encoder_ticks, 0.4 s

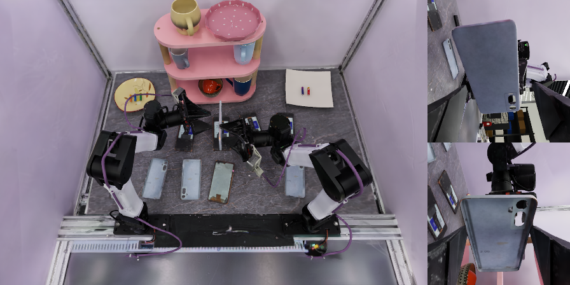R joints 26 94 34 56 -70 -90, 268 -2 201, -13 99 0, 6 1 100, 80. L joints -13 103 44 59 63 -88, 329 55 207, 24 -97 1, -3 1 100, 85. Camera -166 -2 989, 46 4 -89, 0 -100 -4
2346,3115,2437,2690,1251,1027,80,1897,3219,2553,2717,2763,1043,85

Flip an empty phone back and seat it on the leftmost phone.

2359,3127,2430,2720,1245,1002,67,1892,3222,2535,2730,2751,1035,85
